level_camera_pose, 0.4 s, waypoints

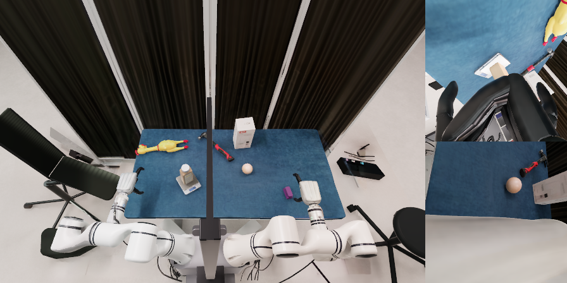R 408 1043 462, -55 70 45, -3 -55 83, 105, tips -37 68 134, -43 160 134, -39 76 79, -52 77 65, -65 78 52. L -349 1082 511, 63 69 35, -1 -45 90, 104, tips 27 65 139, 39 157 139, 35 76 81, 48 79 68, 64 75 58. Camera 1246, 1 82 57, 100 -1 0
R602761365445570545497445583105t500500500i500500500m500500500r500500500l500500500 L413771378563569535499455590104t500500500i500500500m500500500r500500500l500500500

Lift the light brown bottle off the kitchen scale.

R595761341443568546504447585105 L434778386585543531479474594104
